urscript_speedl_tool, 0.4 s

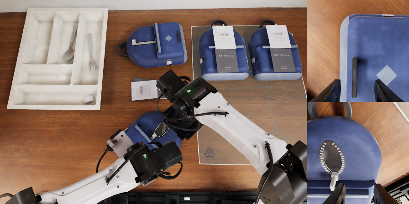R 58 768 169, -14 98 -14, 69 -1 -72, 31. L -80 792 92, -25 92 28, 73 -1 69, 36. Camera 896, -2 95 32, 100 2 0

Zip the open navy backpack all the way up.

speedl(in_tool([-0.048, -0.044, 0.010, 0.00, 0.00, 0.01]), a=5) # right
rq_move(168) # right
speedl(in_tool([-0.011, 0.001, 0.023, -0.01, 0.00, 0.01]), a=5) # left
rq_move(156) # left
